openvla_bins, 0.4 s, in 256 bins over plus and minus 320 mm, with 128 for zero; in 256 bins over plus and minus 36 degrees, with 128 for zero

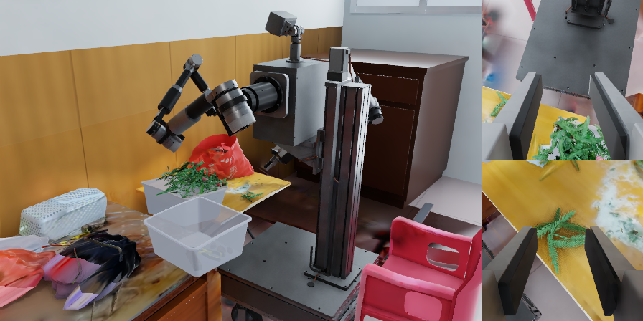R 132 32 2145, -74 66 10, -19 -35 92, 26. L -48 -158 1827, 59 80 11, -37 38 -85, 26. Camera 896, 0 -94 -34

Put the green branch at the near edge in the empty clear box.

128 128 128 128 128 128 80 136 146 167 133 88 99 81
